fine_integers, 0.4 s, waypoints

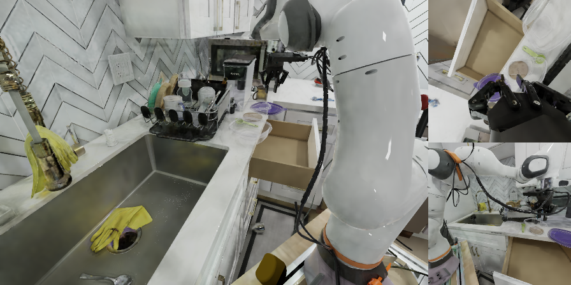R 583 -349 148, 1 0 -100, 42 91 1, 39. Camera -62 405 425, 72 -48 -51, -55 -83 0
58285,-34887,14815,6700,30617,98,3902

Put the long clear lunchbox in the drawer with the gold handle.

59061,-35034,6978,6318,30822,10,3907
